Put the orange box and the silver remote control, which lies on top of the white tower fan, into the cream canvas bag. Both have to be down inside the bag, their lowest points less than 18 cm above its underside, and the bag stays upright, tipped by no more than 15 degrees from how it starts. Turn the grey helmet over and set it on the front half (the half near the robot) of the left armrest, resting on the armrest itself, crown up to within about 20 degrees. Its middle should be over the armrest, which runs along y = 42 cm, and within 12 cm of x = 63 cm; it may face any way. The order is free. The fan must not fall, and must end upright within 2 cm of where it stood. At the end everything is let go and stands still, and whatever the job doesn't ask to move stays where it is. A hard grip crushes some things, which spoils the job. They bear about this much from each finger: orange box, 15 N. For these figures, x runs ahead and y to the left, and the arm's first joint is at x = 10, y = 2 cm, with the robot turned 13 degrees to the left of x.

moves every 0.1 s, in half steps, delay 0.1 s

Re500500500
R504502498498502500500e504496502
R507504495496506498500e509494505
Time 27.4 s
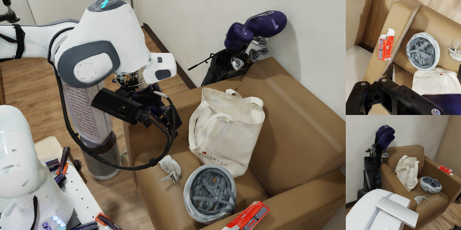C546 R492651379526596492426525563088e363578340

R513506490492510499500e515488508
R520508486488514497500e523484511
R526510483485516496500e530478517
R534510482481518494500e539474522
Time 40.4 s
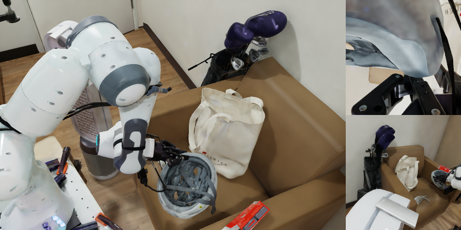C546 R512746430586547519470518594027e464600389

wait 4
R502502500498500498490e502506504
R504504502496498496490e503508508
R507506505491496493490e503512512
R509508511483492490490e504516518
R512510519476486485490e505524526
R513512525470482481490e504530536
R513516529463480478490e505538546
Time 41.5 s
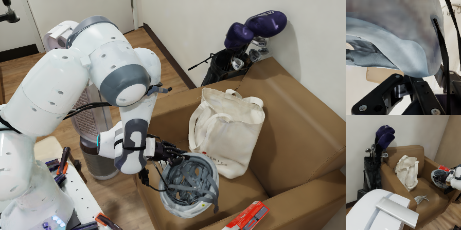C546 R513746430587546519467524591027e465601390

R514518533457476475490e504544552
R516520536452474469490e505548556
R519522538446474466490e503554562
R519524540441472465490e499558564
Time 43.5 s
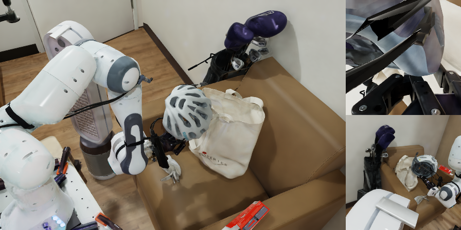C546 R517749465588492546534579448026e449635429

R461484559445490426490e435576546
R456482557451492427490e434574540
R454482554457494428490e436572536
R452482552464494432490e439570529
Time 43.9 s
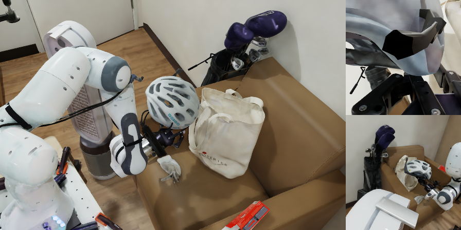C546 R512747474580479556559545433026e441643435

R449482548468496435490e442568525
R451482544473496439490e446562520
R452482538477498444490e450558518
R453484532482498450490e453554514
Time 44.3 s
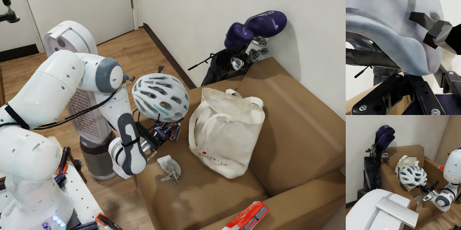C546 R507744481571469563569516429026e435648438

R457486525487498455490e457550511
R462488519492498463490e463546508
R467490512496498468490e470540505
R475492507499498476490e476534505
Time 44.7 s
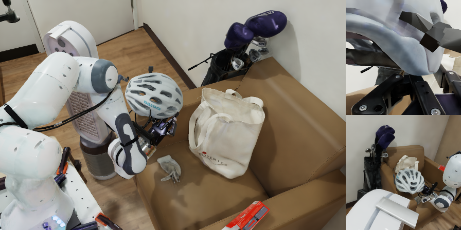C546 R501742487563462568571493430026e429653440

R482494500502500484490e484528502
R485494496505500489490
R487494493505500491490
R487494493505500491490
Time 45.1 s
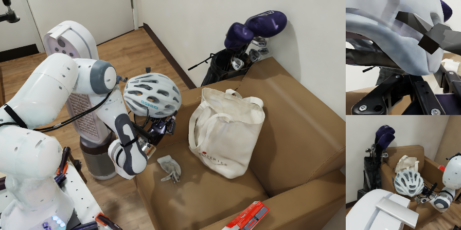C546 R500742488561460569571487430026e428654440

R487494493505500491490
R489498495505500493490
R492502497
R496502498
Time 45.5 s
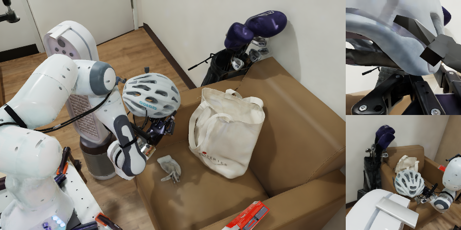C546 R499741488560457568570486430026e427656440

hold
hold
R504496500
R502498500
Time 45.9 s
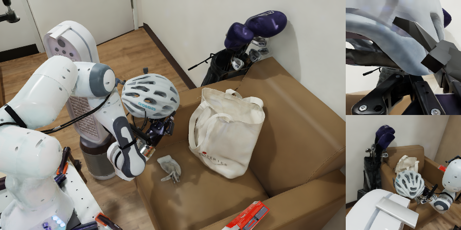C546 R498742488559456568570486430026e427657440

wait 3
R502504502
R504510504
R505514507
R507520509e482518502
R507526509e480524502
R507530511
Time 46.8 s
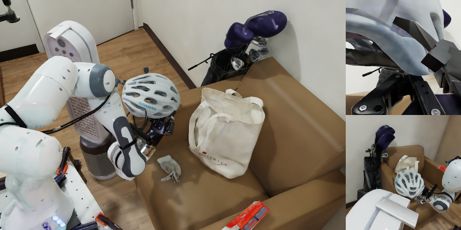C546 R499742488559455567570486430026e426658440

R504526514
R506526513498498504490
R509526511
R510528513
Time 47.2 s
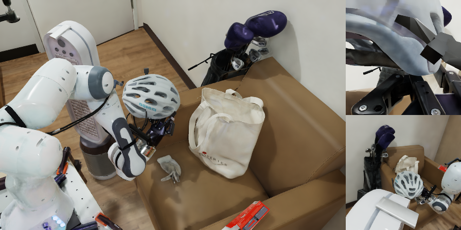C546 R499744489559455567570487430026e425661440

R510528513
R510530513
R512530513e490526497
R511526511e490522497
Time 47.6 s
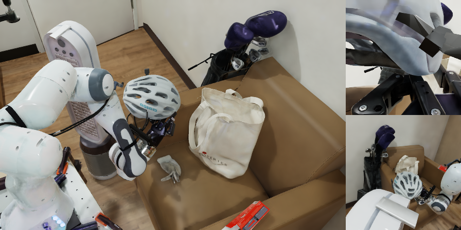C546 R499746490559455567570488430026e425663440

R509526509
R505528511
R505530509
R505532509
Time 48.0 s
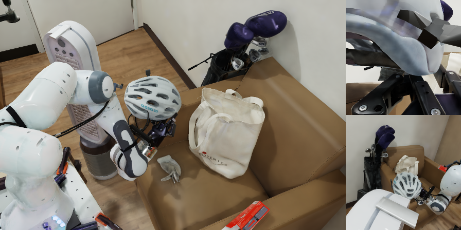C546 R500748491559455567570488430026e424665439

R507532509
R507532509
R507532507
R507532505
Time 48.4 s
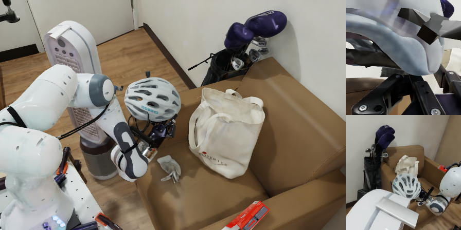C546 R500751492559456567571488430026e424668438

R509532505
R509532505
R508532503
R508532503
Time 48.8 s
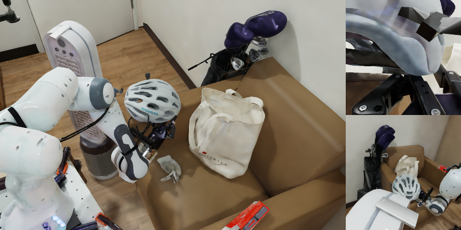C546 R500754492559456568571488431026e424671437

R510530503
R510532503
R512532503
R512532501
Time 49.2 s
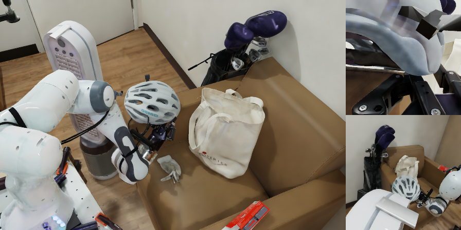C546 R499757493558456568572489431026e424674437

R512532501494504501490
R512536501494504501490
R512542499492504501490
R500500500500500500490
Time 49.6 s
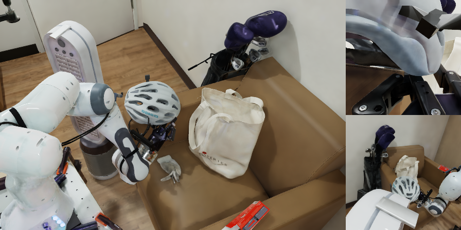C546 R499758493558455567572490431026e424675436

R500500500
hold
hold
R500500500500500500520
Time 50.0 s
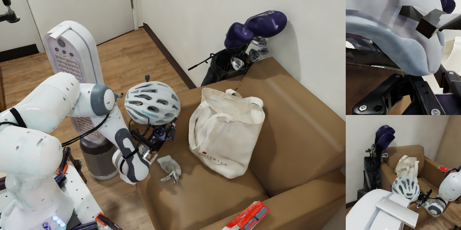C546 R499758493558454567572490431026e424676436

R500500500500500500520
R500500500500500500520
R500502500498500500512
R502506500
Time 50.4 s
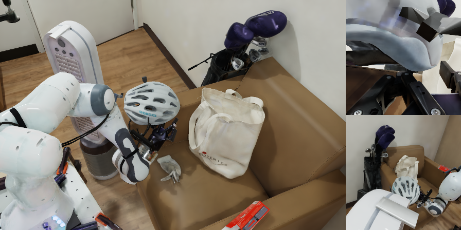C546 R499757493558453567572490431045e424676436

R502506500
R502506500
R502506500
R502506500
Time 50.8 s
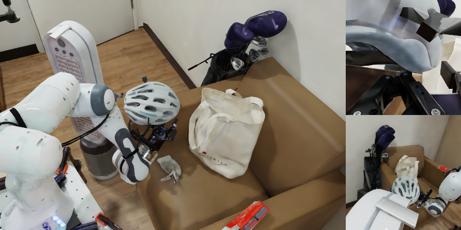C546 R499757493558453567572490431046e424676436

R502506500
R500504500
R500504500
R500530496489502509500
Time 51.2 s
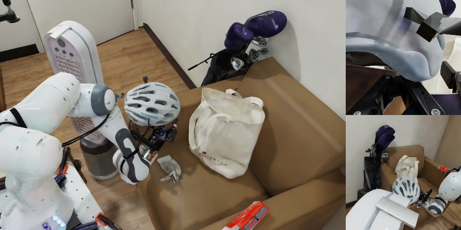C546 R500757493557454567572490431046e424676435

R499554490478502519500
R497566478473502523500
R495562470473502523500
R495540474480500518500
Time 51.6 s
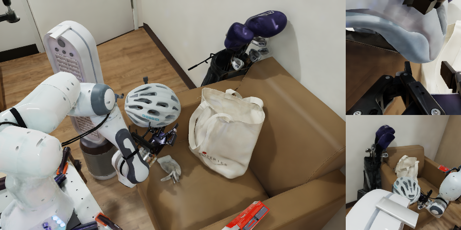C546 R500766491561465571573489432046e424675436

R494518468487500512500
R496502466493500509500
R498498462497500506500e485484510
R496494466e485488510
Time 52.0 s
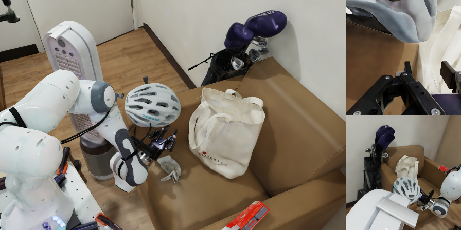C546 R499771486563474573573488433046e424673436

R497490472
R497486476
R497480478
R497478478
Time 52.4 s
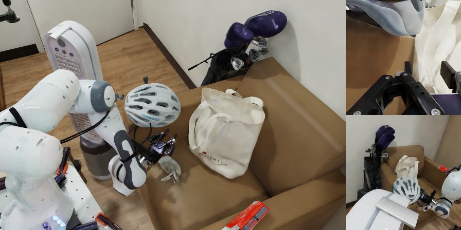C546 R499773482564477574573488433046e424673437

R497478478
R498478482
R499478488
R499476492
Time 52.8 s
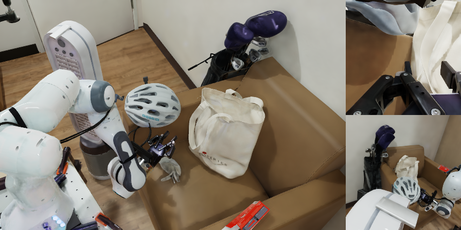C546 R498773480564478574573488433046e424673437

R500476496
R500476496
R498482498
R496488500
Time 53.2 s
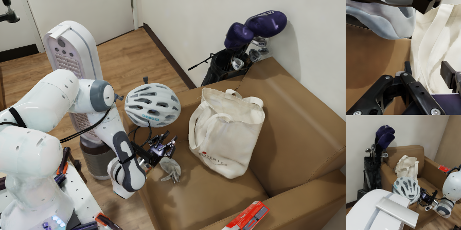C546 R498771479564476573573489433046e424672437

R496494500
hold
hold
hold
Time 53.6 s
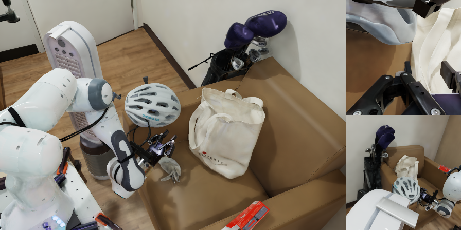C546 R498770479563475574574489433046e422672438

hold
R513494472492510503500
R524488445487518506500
R531484422481526508500
R536458413473536511500
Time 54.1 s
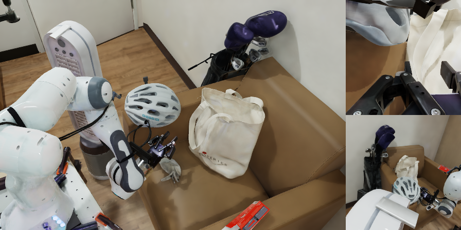C546 R499769474566477572571487431046e423669438

R538434409469544514500
R538396429467548508500
R534368450466550504500
R530348482470548498500
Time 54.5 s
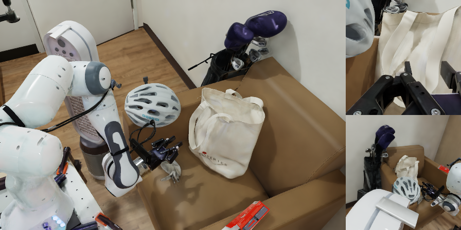C546 R505759462579486560557480420046e423654441

R527340503471544493500
R525340523475540489500
R524344531474538487500
R525348539476538487500
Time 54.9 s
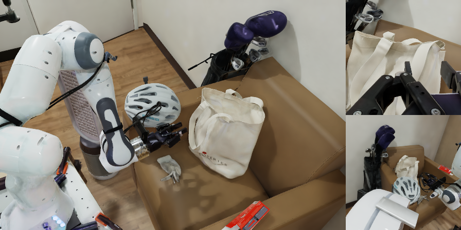C546 R511735462589486543537468413046e422629440

R523352546479538488500
R518352552481538490500
R515352559483538492500
R507354564485540496500
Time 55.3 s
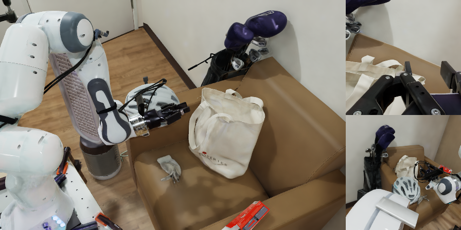C546 R514712468594480526516459410046e418611435

R502356570488540499500
R489362580489540507500
R478366585491540513500
R460372589494538521500
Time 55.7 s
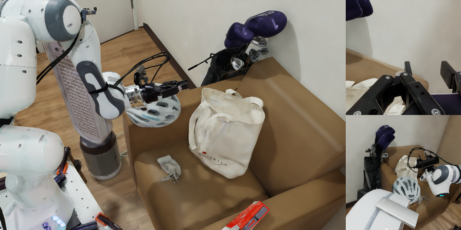C546 R513690476597478507496455411046e414598428

R449378595497536529500
R431392599498532536500
R421402602499528542500
R422424594499520542500
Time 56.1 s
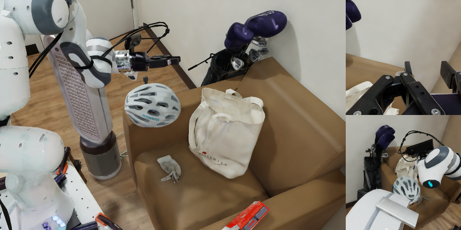C546 R503671486599489487484455412046e410589421

R429442585499514540500
R436456576498510538500
R457474561498506530500
R455476564498502530500
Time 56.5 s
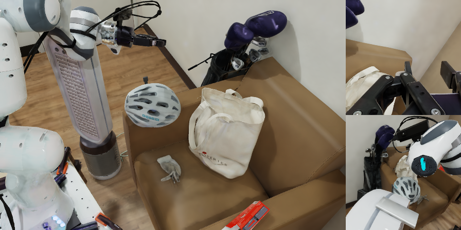C546 R490661496597508478484453413046e407584417

R447478565498500532500
R436474570498498536500
R447476565498498530500
R443474565498496532500
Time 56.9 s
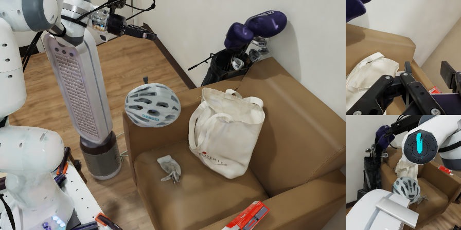C546 R483659501595520476488451413046e406583416

R439476564498494532500
R431476566498494536500
R444478559500494530500
R443478561498492530500
